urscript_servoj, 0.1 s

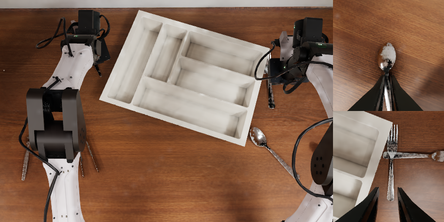R joints -6 117 91 -47 -2 -6, 458 -293 89, 28 0 -96, 0 -100 0, 29. L joints -3 141 112 -36 -11 -20, 571 257 14, 41 16 -90, 34 -94 -1, 11. Camera 59 51 903, 34 -3 -94, -2 -100 2
servoj([-0.1068, 2.0406, 1.5961, -0.8260, -0.0286, -0.1098]) # right
rq_move(176) # right
servoj([-0.0524, 2.4540, 1.9530, -0.6217, -0.1859, -0.3421]) # left
rq_move(226) # left

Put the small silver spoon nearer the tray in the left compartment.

servoj([-0.1458, 2.1003, 1.5087, -0.7268, -0.0912, -0.1053]) # right
rq_move(173) # right
servoj([-0.0461, 2.4616, 1.9382, -0.6333, -0.1571, -0.3382]) # left
rq_move(255) # left
